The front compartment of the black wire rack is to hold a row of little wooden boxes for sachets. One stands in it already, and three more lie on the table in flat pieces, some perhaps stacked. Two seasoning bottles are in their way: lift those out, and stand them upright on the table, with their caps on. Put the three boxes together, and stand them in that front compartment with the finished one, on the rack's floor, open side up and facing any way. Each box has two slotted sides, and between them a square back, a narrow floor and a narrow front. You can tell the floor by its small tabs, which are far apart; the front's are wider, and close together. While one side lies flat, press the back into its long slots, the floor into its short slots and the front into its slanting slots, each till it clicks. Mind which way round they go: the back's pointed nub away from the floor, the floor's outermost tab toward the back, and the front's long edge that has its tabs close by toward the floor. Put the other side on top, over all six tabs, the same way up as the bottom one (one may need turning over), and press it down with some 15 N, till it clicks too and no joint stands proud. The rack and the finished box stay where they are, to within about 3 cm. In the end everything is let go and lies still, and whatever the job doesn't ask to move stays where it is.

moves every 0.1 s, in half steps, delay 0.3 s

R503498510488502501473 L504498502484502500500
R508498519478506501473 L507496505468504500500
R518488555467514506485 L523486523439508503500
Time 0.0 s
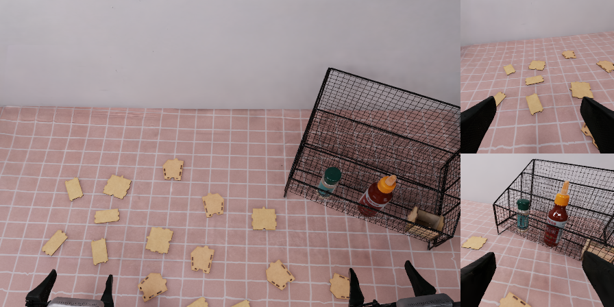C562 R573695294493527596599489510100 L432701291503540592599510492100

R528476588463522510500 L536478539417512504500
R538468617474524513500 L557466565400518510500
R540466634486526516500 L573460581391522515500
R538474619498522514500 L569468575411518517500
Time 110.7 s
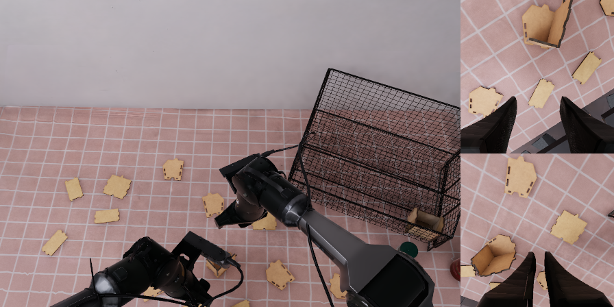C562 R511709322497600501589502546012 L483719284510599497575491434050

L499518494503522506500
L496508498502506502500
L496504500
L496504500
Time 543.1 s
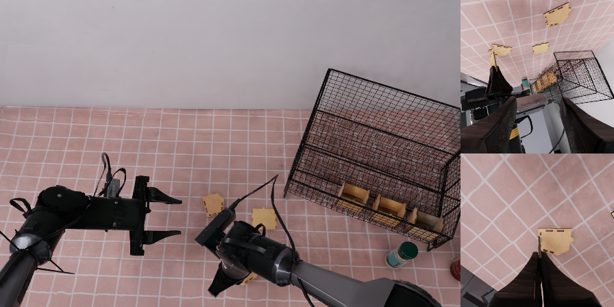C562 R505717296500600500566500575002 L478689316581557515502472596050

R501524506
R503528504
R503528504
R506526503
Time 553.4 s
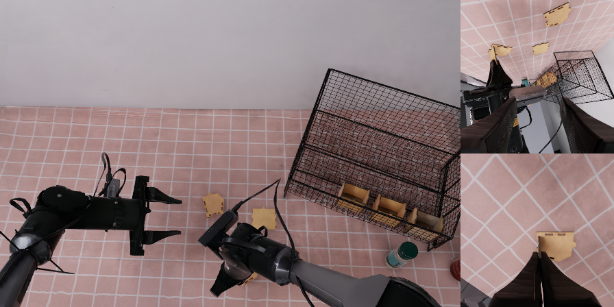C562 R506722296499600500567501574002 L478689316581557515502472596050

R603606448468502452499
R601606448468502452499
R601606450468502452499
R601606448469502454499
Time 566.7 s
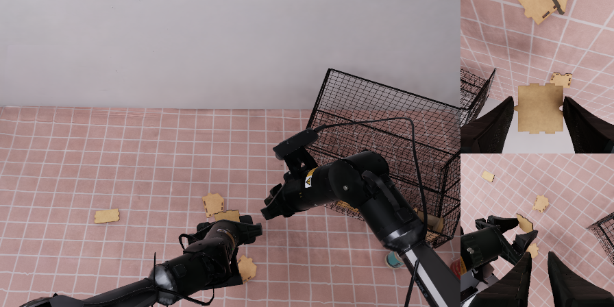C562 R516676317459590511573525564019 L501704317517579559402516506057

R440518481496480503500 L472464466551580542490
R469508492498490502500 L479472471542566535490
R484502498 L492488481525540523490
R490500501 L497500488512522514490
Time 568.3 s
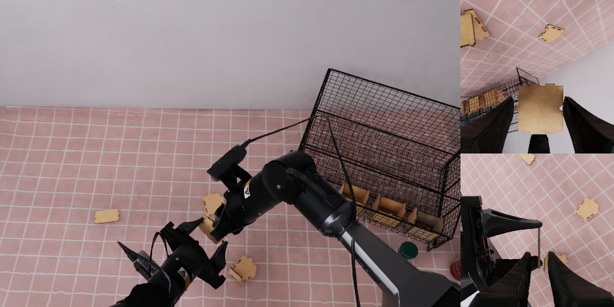C562 R498683311457590496558531576019 L494694310539560570430470565057

R483532504502502496500
R477544507
R483538510504504497500
R491532509502504496500
R499520508
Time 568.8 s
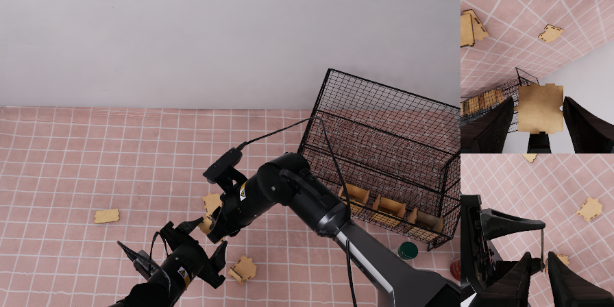C562 R495686310457590496557531576019 L494694310539560570430470565057

R501512506
R503508506
R503508506
R503508506
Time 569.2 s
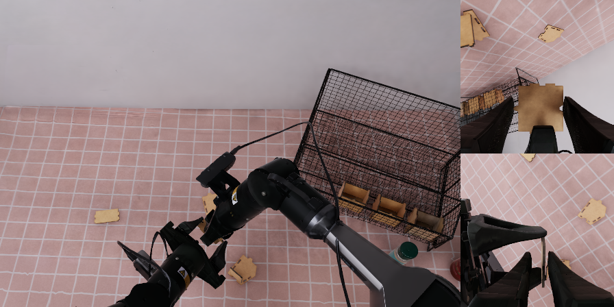C562 R494689311458591496558530576019 L494694310539560570430470565057

R503508506
R503508506502502498481
R502506504502500498481
R502502502500500500493
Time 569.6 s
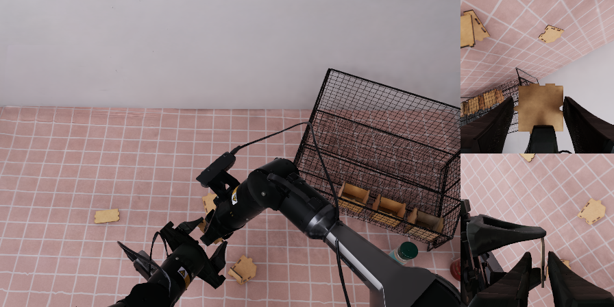C562 R494689311459591497558529576019 L494694310539560570430470565057

hold
hold
hold
hold
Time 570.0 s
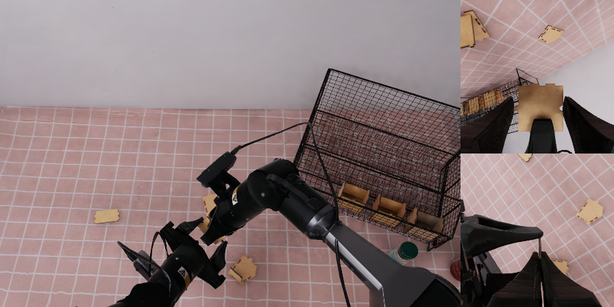C562 R494689312459591497558528576002 L494694310539560570430470565057

hold
hold
hold
L500500500500500500520
L500500500500500500520
L500500500500500500514
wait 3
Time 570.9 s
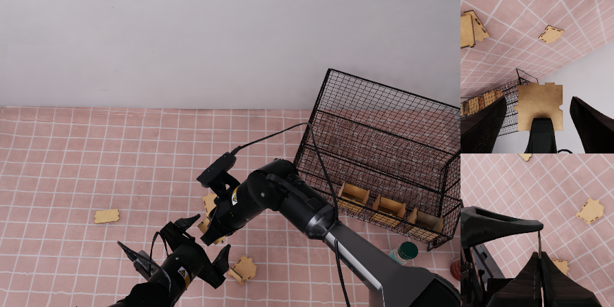C562 R494690311459591497558529576002 L494694310539560570430470565075

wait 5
L492488485
L484474470
R502506498509484495499 L457440458505496489500
R506512497515466490499 L433416454511494479500
R515522496526436481499 L406388458520492464500
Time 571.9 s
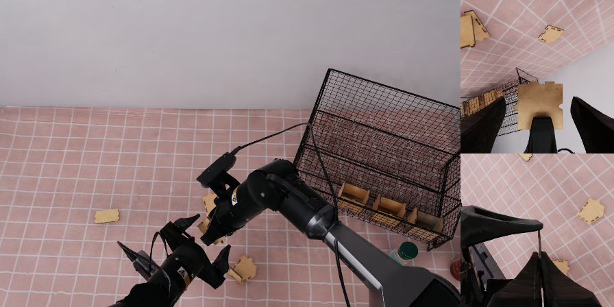C562 R494690311459591497558529576002 L493692309540560570430471565076

R519532494533412474499 L393372465526490455500
R523534493536402472499 L404388474525490457500
R523534493536400472499 L422412480520490464500
R523532495535396474499 L451454490510494481500
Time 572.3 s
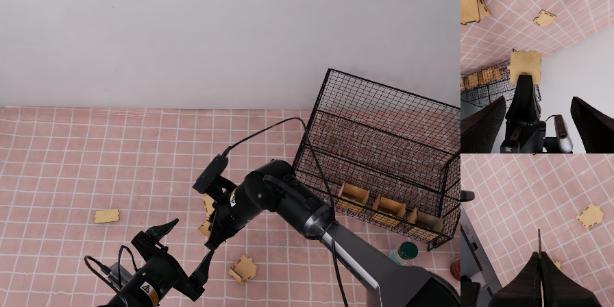C562 R495692311466594496537517591002 L482673302548543576423479561076

R523532495533392474499 L472484497505496493500
R525534495532390472499 L488502501
R525538493530390471499 L496506498
R527546491521406472499 L498506498
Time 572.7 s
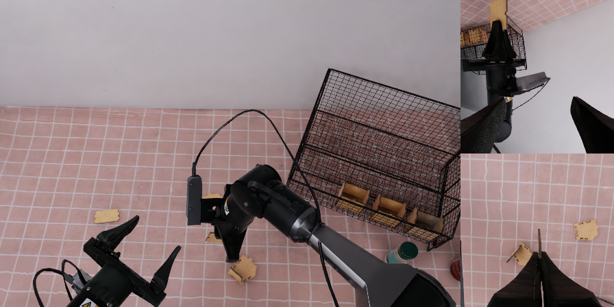C562 R498697310478597499490499599002 L472661299551528581418487556076

R527552489513424473499 L498506498
R526566489503454478499
R524576489498476482499
R519570490495490487499
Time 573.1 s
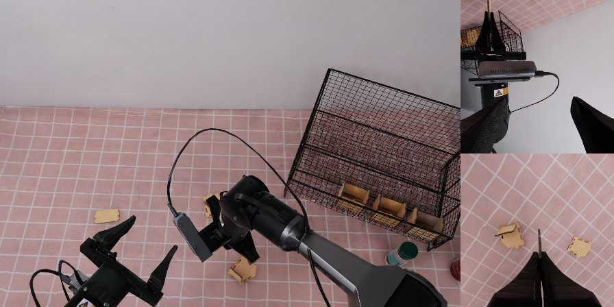C562 R501703308491600503433492574002 L471662299550528582418487555076

R517558492495494489499
R510534497499496494499
R506516499
R504508502
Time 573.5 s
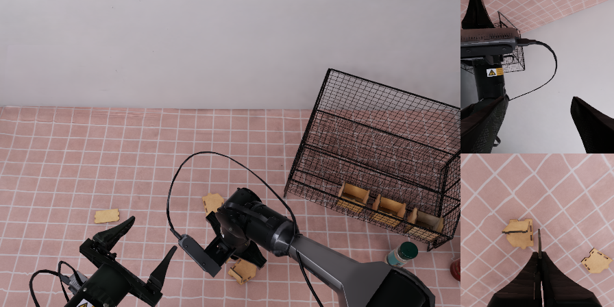C562 R505714305498600499426499568002 L471662299550528582418486555076

R504504502
R504504500
R504504500
R504504500
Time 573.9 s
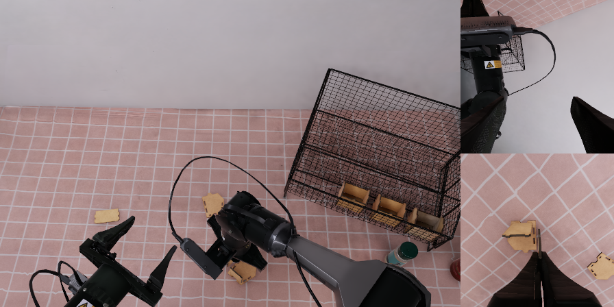C562 R505716305499600499426500567002 L471662299550528582418486555076

hold
hold
hold
hold
R500502496
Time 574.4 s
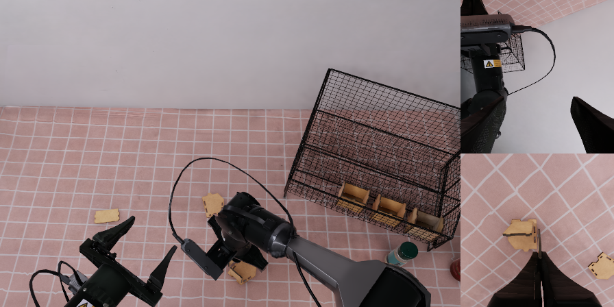C562 R505716305500600500426500567002 L471662299550528582418486555076

R501502492500498500499
R501506488
R501508488500496500499
R499512494
R498514498
R498514500
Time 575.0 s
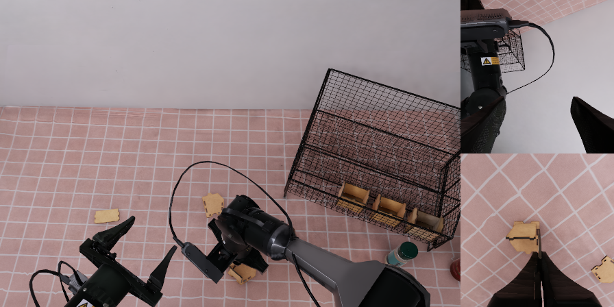C562 R506718303501600499425501566002 L471662299550528582418486555076

R500516500
R500512500
R500510500
R500506500
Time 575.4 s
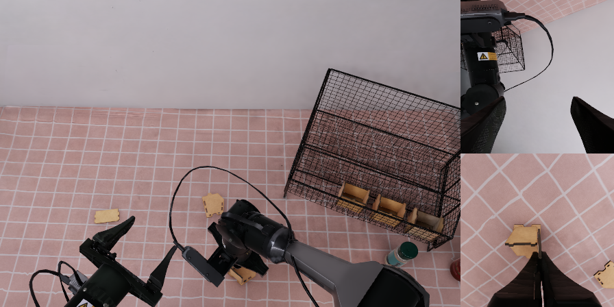C562 R506720303500600500424500565002 L471662299550528582418486555076

hold
hold
hold
R507508495496500498499 L493508505487490488473
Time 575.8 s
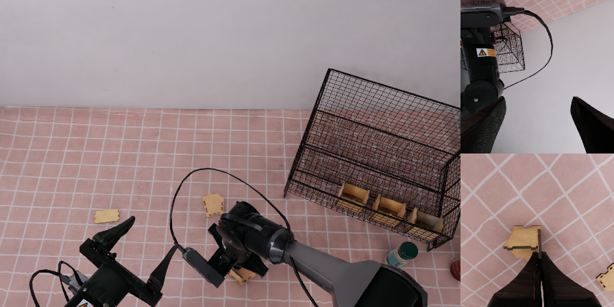C562 R506721303500600500424500565002 L471662299550528582418486555076

R516516488493498493499 L489516511477482477473
R538540468484498482499 L476532519457462455485
R560564451475498471499 L467548526443448441500
R580586435467498460499 L460560531432434429500
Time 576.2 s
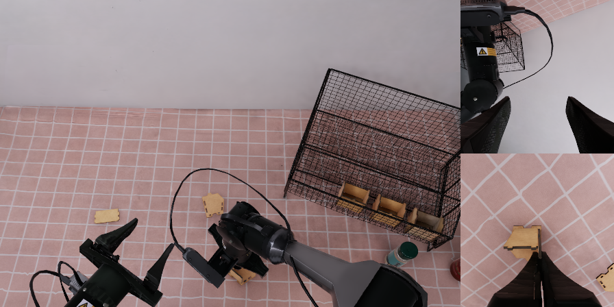C562 R506721303500600500424500565002 L471662299550528582417490554058

R598604419458498451499 L456564533429426423500
R603606418456498450499 L458562533433420423500
R605604414456498450499 L460556531439418424500
R603602416455498452499 L460554529444416427500
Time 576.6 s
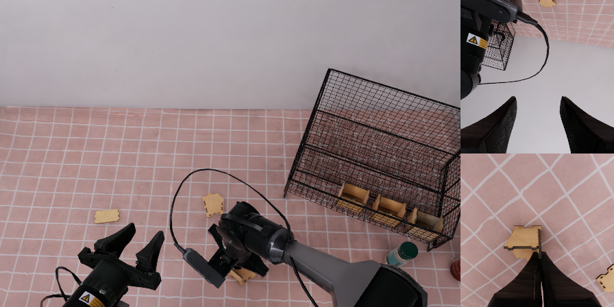C562 R506722303500600500424501564002 L466670304537540584410537522050

R603602416455498452499 L460552527448414429500
R601602416455498454499 L461552525452410430500
R601602418453498454499 L461552525454408432500
R601602418455498452499 L461554525458402430500
